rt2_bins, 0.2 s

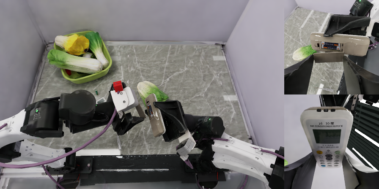R 85 -43 399, -16 86 49, 9 -49 87, 49. L 71 6 440, 37 -89 -25, -93 -36 -11, 56. Camera -186 11 961, 51 -3 -86, -2 -100 3

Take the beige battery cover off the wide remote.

0 128 128 128 128 128 128 237 128 128 128 128 128 128 105
